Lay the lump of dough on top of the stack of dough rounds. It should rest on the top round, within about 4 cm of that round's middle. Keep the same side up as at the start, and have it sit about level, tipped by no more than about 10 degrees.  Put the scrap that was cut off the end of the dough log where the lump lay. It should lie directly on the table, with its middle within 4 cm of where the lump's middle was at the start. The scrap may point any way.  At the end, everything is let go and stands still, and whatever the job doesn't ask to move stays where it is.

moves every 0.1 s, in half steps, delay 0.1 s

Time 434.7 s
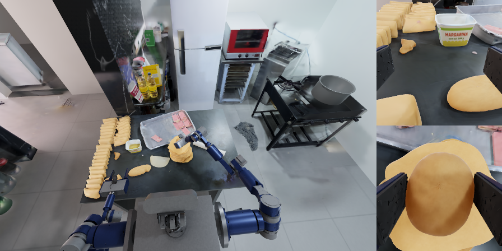C551 R480759415466582545579499561058e562716340 L377760357491534594599499510086e390749214

R497516510
R497512508
R498510506
R498508504
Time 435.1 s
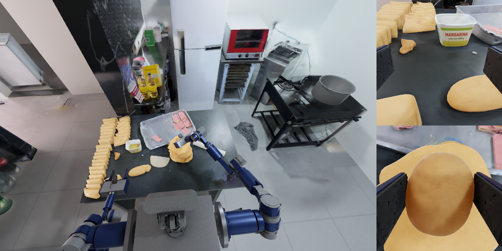C551 R479761417465582546579499561058e562716339 L377760357491534594599499510086e390749214

R500506504
R500506506
R500508506
R498506502
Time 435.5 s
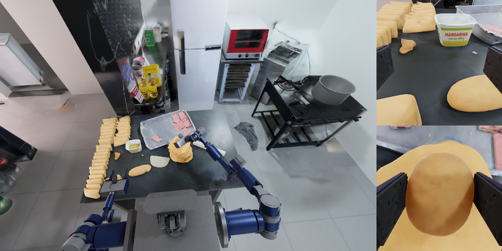C551 R479762418465582546579499561058e561716339 L377760357491534594599499510086e390749214

hold
hold
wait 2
R500504502
R500508502
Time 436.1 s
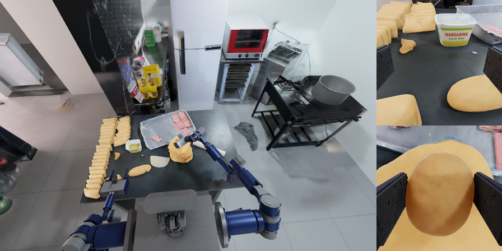C551 R479763418465582546579499561058e561716339 L377760357491534594599499510086e390749214

R500508500
R500508500
R500510500
R500500500
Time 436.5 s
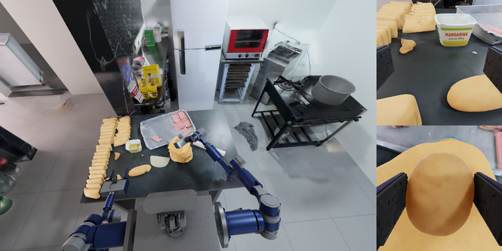C551 R479764418465582546579500561058e561716339 L377760357491534594599499510086e390749214

R500500500
hold
hold
R500500500500500500530
R500500500500500500530
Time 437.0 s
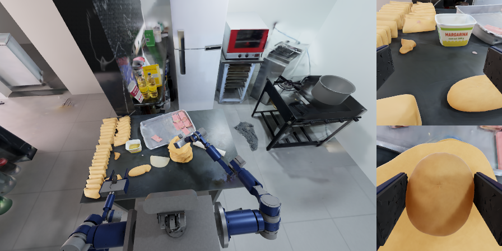C551 R479765419465582546579500561075e561717339 L377760357491534594599499510086e390749214

R500500500500500500511
hold
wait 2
R504482494
R511462487
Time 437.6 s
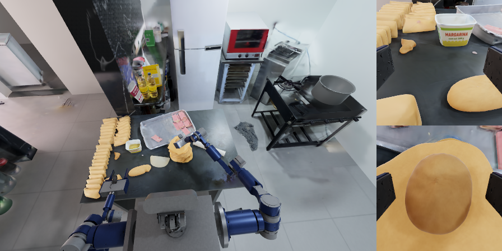C551 R479765418465582546579500561086e561716339 L377760357491534594599499510086e390749214

R515446481
R520432479
R535436483
R549442488
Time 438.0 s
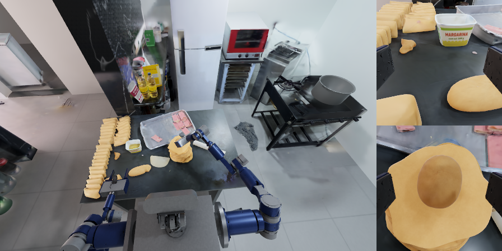C551 R484752413465582545579500562086e567715341 L377760357491534594599499510086e390749214

R561450494
R564456497
R566458497
R568458499
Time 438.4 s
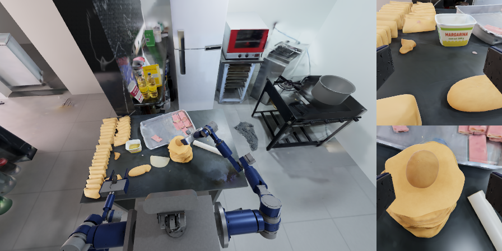C551 R496743412465582545579500561086e575713342 L377760357491534594599499510086e390749214

R540478501
R510496501
hold
hold
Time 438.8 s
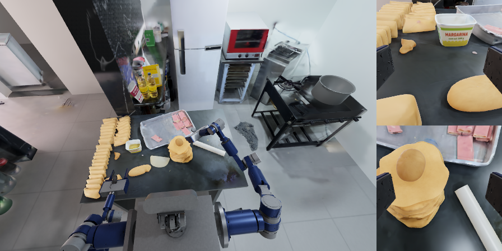C551 R503738413465582546580500561086e580711343 L377760357491534594599499510086e389750216

L490502521492498497489
L481504545484496497489
L476500558480496497500
L473500562476496496500
L478498555480496497500
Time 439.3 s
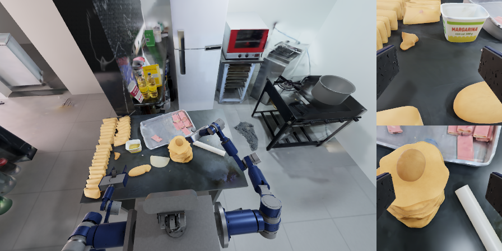C551 R503738413465582546580500561086e580711343 L373762365489547588599498513076e381756232

L476498554480496497500
L472500560474496494500e440492638
L481498545482496497500
L479498547480496497500
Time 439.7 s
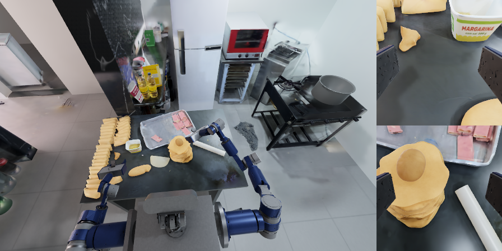C551 R503738413465582546580500561086e580711343 L368763377489562578599497517076e369757259

L470506554470494494500
L481494537484496497500
L484496533484496497500
L475506544470494494500
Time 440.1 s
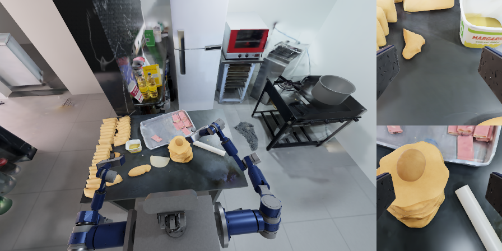C551 R503738413465582546580500561086e580711343 L364766386489576564598497520076e364749283

L472496552468492494500
L475498546468492494500
L473502540470494494500
L475500536470494494500
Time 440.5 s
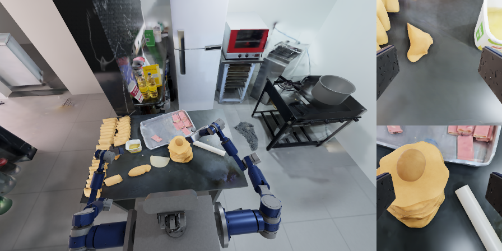C551 R503738413465582546580500561086e580711343 L357766396490590543596498527076e362737303

L474508532472494494500
L474510530480496495500
L476510520486496497500
L483512513494498500500
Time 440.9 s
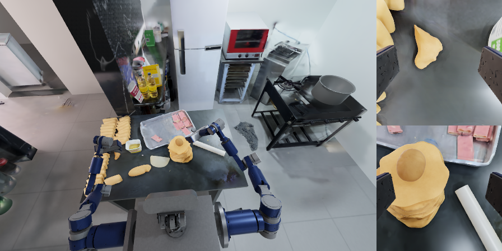C551 R503738413465582546580500561086e580711343 L352769401492596526595499531076e362725315

L487514507
L490514503
L492512501
L492510501498500500500
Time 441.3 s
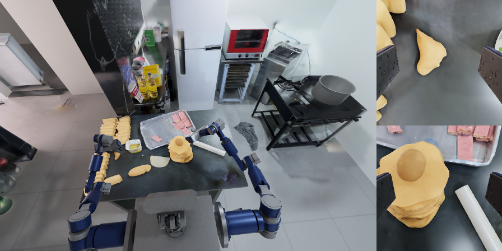C551 R503738413465582546580500561086e580711343 L350772403492596526595499530076e362723316

L494508502
L494506502
L494508502
L494508502
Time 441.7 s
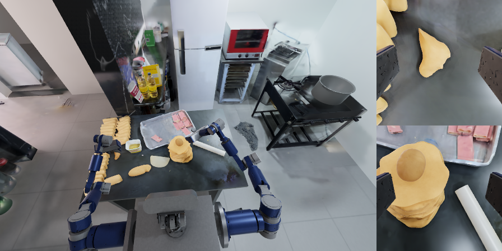C551 R503738413465582546580500561086e580711343 L349774403492596525595500530076e361723317

L498504502
hold
hold
hold
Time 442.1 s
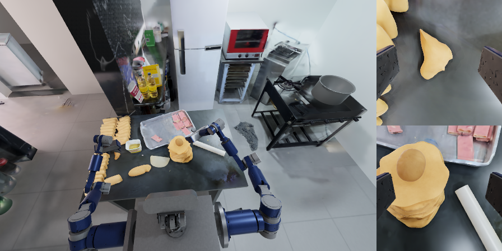C551 R503738413465582546580500561086e580711343 L349774403492596525595500530076e361723316

L496522498498502498494
L496542496498502498494
L496540496
L498522498500502500500
L498516500
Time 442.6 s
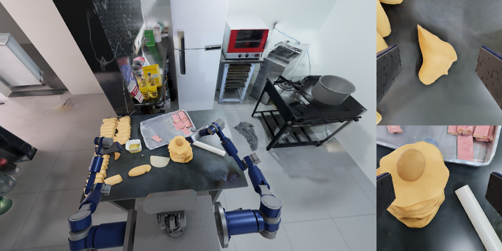C551 R503738413465582546580500561086e580711343 L348781403494597525596499529070e361725315

L500522502
L500522502
L500516502
L500512500
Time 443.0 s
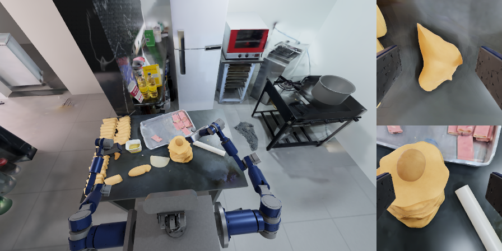C551 R503738413465582546580500561086e580711343 L347785403494597525596499529070e361726315

L500510500
L500512502
L500512502
L500510502
